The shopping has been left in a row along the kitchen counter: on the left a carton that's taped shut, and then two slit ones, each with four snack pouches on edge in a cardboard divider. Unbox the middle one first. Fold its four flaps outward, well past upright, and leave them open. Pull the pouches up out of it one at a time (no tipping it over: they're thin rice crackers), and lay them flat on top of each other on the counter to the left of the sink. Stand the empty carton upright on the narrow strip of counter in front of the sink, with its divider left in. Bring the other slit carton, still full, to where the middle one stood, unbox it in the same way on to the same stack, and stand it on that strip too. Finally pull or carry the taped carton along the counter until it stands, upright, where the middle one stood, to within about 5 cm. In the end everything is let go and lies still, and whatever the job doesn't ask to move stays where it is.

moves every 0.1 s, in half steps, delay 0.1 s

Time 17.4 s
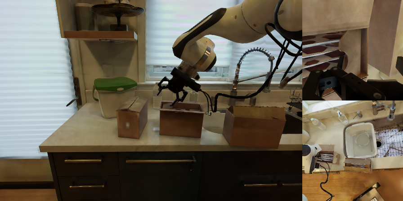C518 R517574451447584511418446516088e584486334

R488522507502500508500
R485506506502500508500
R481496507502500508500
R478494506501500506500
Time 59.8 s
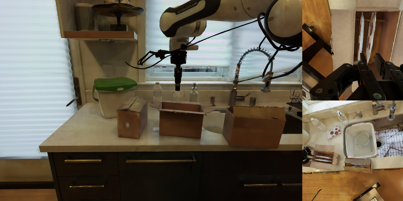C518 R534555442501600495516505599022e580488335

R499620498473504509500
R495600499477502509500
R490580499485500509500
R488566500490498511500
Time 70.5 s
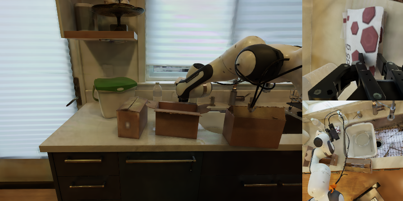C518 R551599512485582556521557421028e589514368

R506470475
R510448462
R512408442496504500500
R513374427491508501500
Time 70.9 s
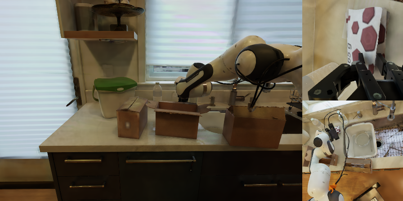C518 R551594511485581557521559422028e589512366

R503358396472528500500
R494356369455546499500
R480368353444566501500
R470380352443578502500
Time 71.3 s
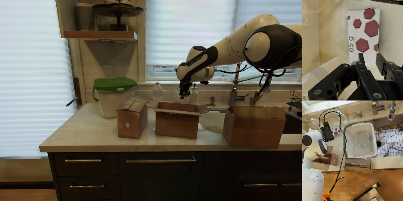C518 R550574498494589545506546411028e588502357

R472404375450592506495
R475426399458602508495
R481446421467614511500
R480458435472624512500
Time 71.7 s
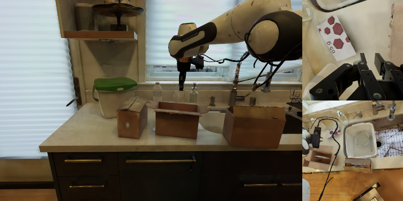C518 R546560480506597523460524411022e583498351

R475468447480632514500
R469476456486634515500
R464482456489636516500
R462482455491636517500
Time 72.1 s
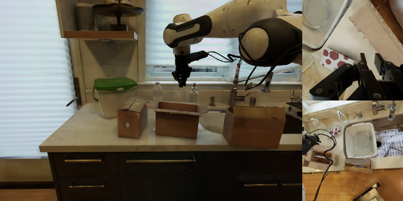C518 R546555473511599512416516448022e580500352

R462484453493636516500
R461484451495636515500
R464484447497636514500
R464486444497636514500
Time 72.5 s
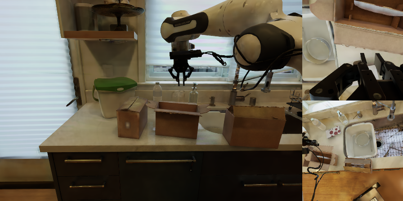C518 R542552466509599504403508524022e577501353

R464486440497636514500
R467484433497636514500
R469484425497636514500
R471484420497636514500
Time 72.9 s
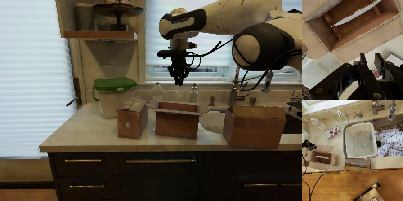C518 R539551463507600502441502581022e576500350

R472488419497630514500
R473490423499622514500
R474494434498596513500
R478498443498572513500
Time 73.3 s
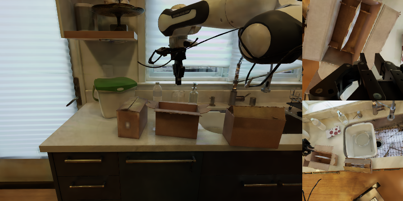C518 R536548456505600502500498600022e576495345

R481500456496542512500
R484502465496522512500
R485502471494510510500
R485502474496506509500
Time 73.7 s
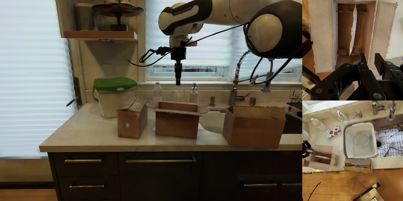C518 R536548453504600502517498598022e577493341

R480500475496502509500
R480498475496500509500
R484496477495500508500
R491496485497500507500
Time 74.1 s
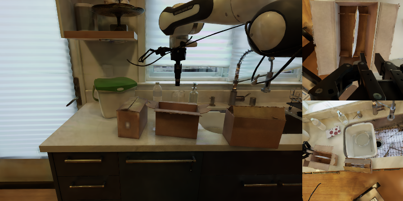C518 R534549451502600500518499598022e578492340

R498498492
hold
hold
R498502504
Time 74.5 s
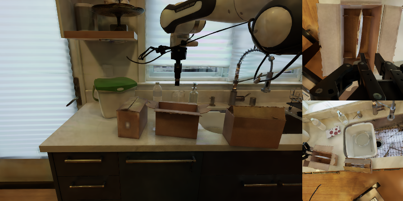C518 R534548449500600499519501598022e578491339

R498502504
R498502504
R499502505
R500502504
R500502504
R500502504
R500502504
R497524502496500500500
R492548502489500502500
R488586503480502502500
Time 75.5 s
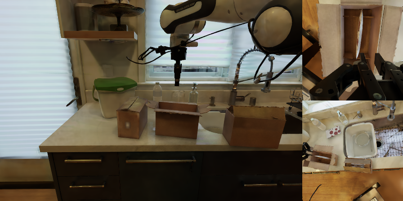C518 R533550449499600498519502598022e578492340

R486616504474502504500
R488624503472502503500
R489618502473500502500
R492594502479498503500
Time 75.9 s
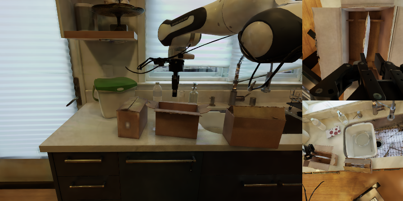C518 R531568449497599486521514597022e575497345

R492570502485498502500
R494556501490498503500
R495550503495496503500
R495548503
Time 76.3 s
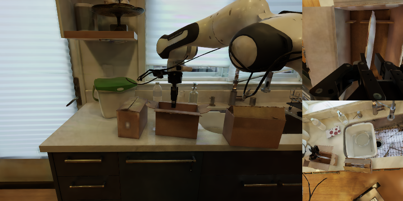C518 R531579449497598480522520596022e572501350

R497548502
R498534501
R499520498
R499508498498498504477
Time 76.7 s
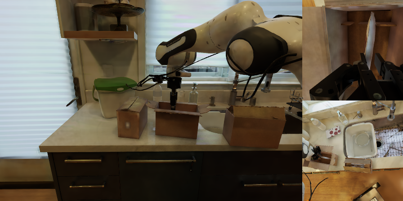C518 R531585449497598480521520596022e572502350

R497502499498498504477
R497500499499498503481
R499500498499498503488
R500500500498498501488
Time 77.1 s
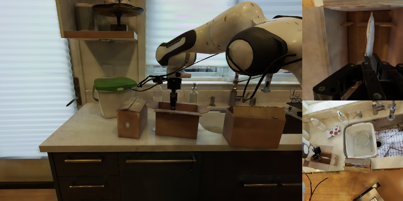C518 R530585449497598480521520596012e572502351

R500500500498498501488
hold
hold
hold
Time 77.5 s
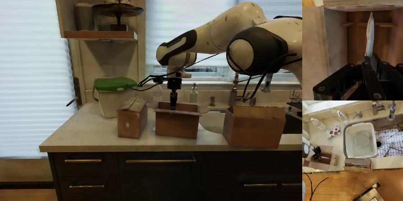C518 R530585449496598480520521596012e572502351

hold
R501478502
R503456505
R505432509
R509416511
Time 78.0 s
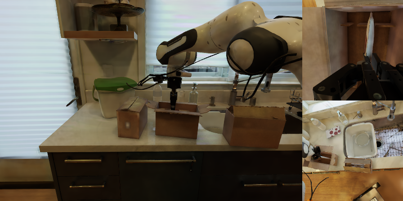C518 R530582450496598479520521596012e573502351

R509406511503502498490
R510402508505502497490
R508380502513502495490
R511358496518502491490
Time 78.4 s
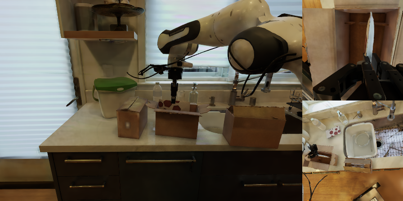C518 R530569452494598482518519596012e574501351

R516352495522496489490
R519354493523492488490
R526390505520464490490
R533426520515436491490
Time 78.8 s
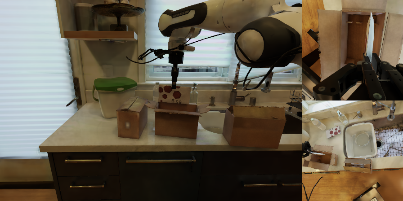C518 R531549452496600492511508599012e576498348

R539464535508408490490
R542488547506392490490
R541502557504384491490
R540508563504380491490
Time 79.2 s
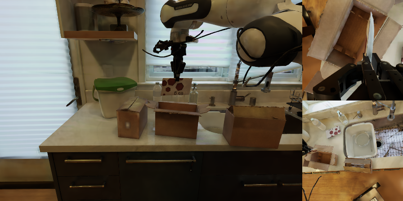C518 R535544456498600495461504592012e577500351

R539510565503378489490
R537510566503376486490
R537510569506376483490
R538510571507376480490
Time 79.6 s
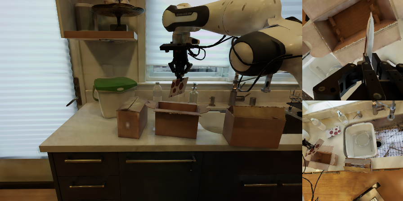C518 R540546465502600497414504551012e577507358

R536512572510378478490
R538512571511378475490
R537512573514378473490
R535510575518378471490
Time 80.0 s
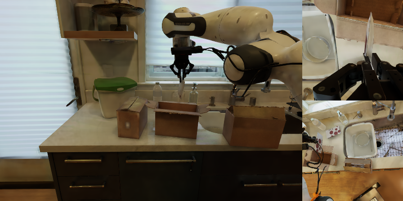C518 R545549473509600504400509498012e577512362

R535512570519378470490
R537516562519378470490
R537520555521378469490
R537522550523378468490
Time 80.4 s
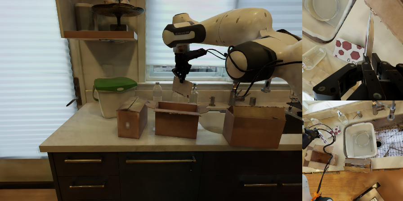C518 R549553489513596524427526437012e579509361

R533532548525384469490
R526540547528390472490
R516556554530396475490
R509568562534402479490
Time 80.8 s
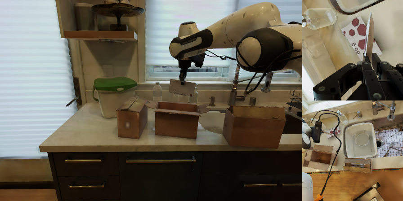C518 R552559501504590543476543413012e584504359

R497572562535416484490
R490574562533430489490
R484560551527448495490
R481548542522462498490
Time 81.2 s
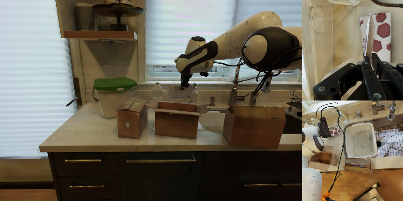C518 R552570511490582556512557419012e589505361

R485526525513476499490
R487510513507486500490
R490498506504494500490
R490492503
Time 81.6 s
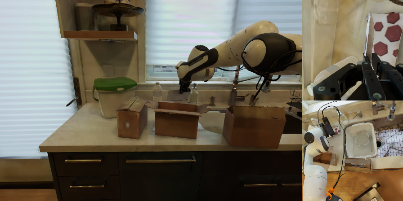C518 R551574514485580558520560423012e591508364

R491492505
R493492504
R495494503
R494496501
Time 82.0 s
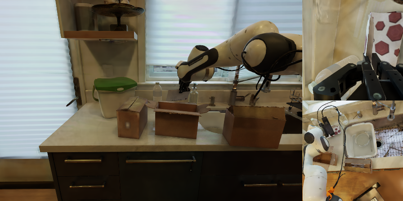C518 R551574514485579559520561423012e591508364

R496498500
hold
hold
R505500501
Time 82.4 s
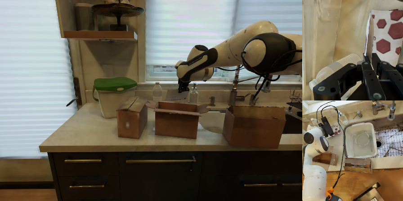C518 R550573514484579559521561424012e590508364

R505500501
hold
hold
hold
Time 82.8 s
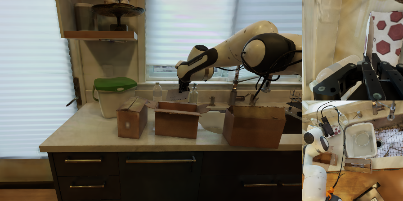C518 R550573514485579559521561424012e590508364

hold
R501518497
R501538495
R501552495
R500562493
R500560493
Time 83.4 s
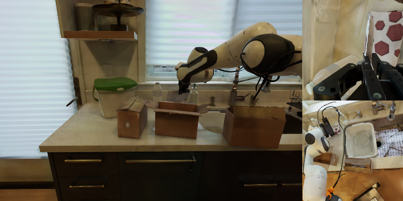C518 R550578514485579559521561424012e590509364

R501554495
R501536495
R501522495
R501512495500502500516
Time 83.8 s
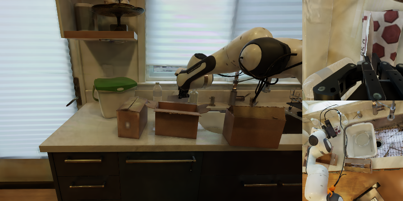C518 R550584514485579559521561424012e590511366

R500506496500502500516
R500506496500502500516
R500508493500502500508
R503518486
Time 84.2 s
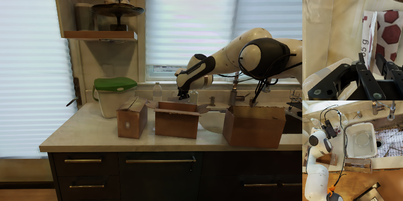C518 R550584514485579560521562424028e590511366

R506530478
R508536470
R509540464
R509538469
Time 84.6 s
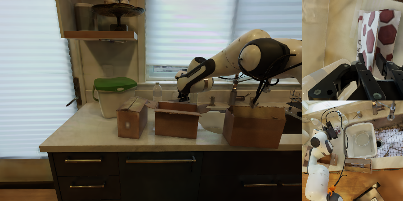C518 R551590512485578560520562424028e590511366

R509536472
R504526488
R500520504
R494512517
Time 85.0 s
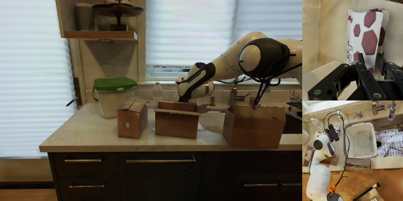C518 R551595510485579560520562424028e590511366

R491510528
R497502514
R501494495
R506470478
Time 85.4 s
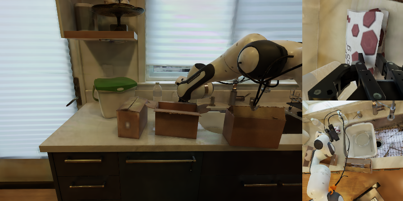C518 R551596511485579560520562424028e589512366

R509446464
R510404443495502499500
R510372424490504499500
R500364391466510494500
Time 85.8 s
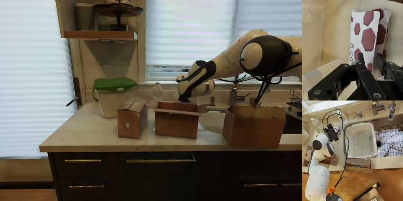C518 R551586509485578561520563425028e590506362

R489368360448514491500
R475380338436522490500
R470390336431528490500
R475400340434538491500
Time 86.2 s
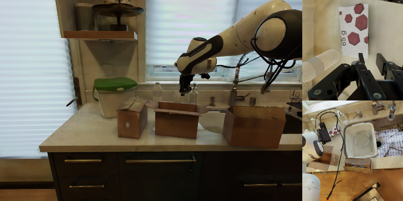C518 R548568488492592538515539409028e589496351

R481408351438546493500
R489420369447548497507
R493426383455550499507
R499442412467542499508
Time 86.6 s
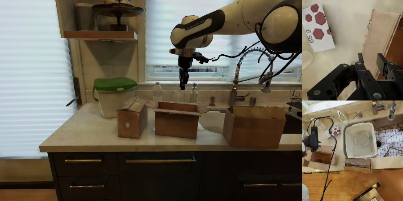C518 R544555466499599511494511401035e587493347

R502454433474534499500
R502472461484522500500
R504484479490514499500
R506490490495508499500
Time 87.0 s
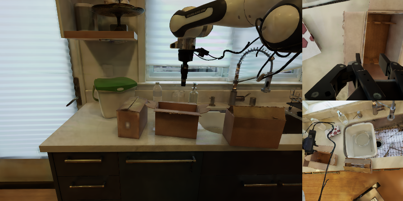C518 R544550459500600502482502402038e587493346

R505492492496506498500
R505492492496504498500
R505492492
R504492495
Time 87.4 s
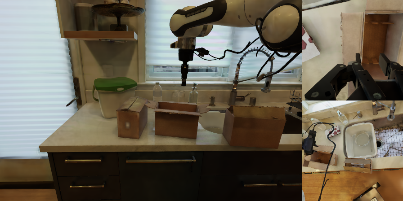C518 R544550458500600501480501402038e587493346

R503496501
hold
R500502504
R500504504
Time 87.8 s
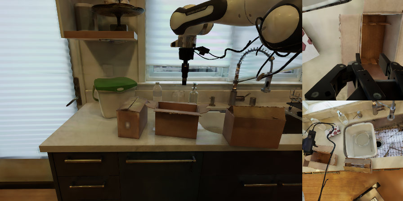C518 R545549458500600500480500402038e587493346

R499504503
hold
hold
hold
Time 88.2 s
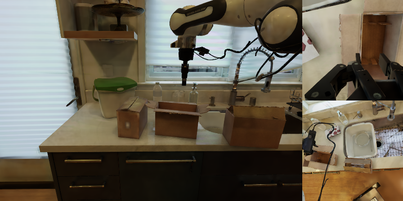C518 R544550458500600500480500402038e587493347

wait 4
R496520505
R490542511
R479578520
R470608527
R471616526
